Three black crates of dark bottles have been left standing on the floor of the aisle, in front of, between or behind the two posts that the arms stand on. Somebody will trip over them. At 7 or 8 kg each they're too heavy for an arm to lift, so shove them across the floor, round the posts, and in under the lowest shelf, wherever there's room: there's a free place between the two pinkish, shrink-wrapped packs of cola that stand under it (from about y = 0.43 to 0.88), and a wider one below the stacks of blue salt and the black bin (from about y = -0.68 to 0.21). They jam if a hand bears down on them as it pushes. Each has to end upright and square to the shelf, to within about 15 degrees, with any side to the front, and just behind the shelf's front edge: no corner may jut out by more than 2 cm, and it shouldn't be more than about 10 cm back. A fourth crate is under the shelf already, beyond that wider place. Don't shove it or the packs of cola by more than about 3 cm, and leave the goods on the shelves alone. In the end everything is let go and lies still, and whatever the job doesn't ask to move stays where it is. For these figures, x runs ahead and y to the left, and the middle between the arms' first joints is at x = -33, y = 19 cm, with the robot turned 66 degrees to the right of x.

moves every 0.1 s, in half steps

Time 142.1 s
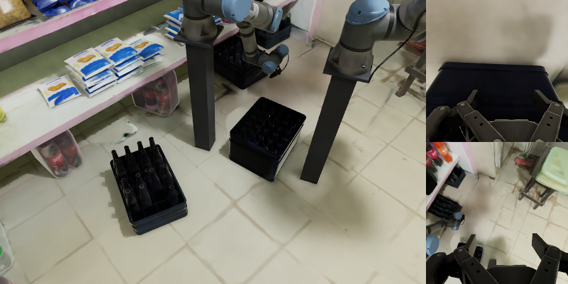C549 R671591593517590540593499463088 L565850703462585538428499431088

L512506488
L503506492
hold
hold
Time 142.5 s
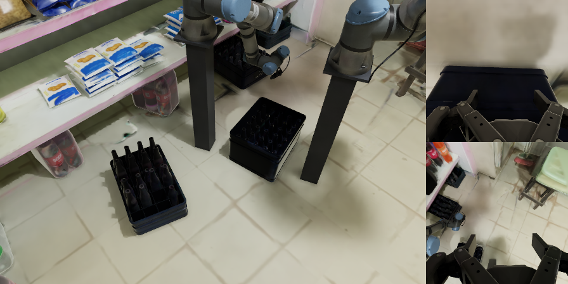C549 R671591593517590540593499463088 L566850701463585538428499431088

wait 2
L497496506502500500500
L492494511504500501500
L490490515
L490492515502498500500
L490492515
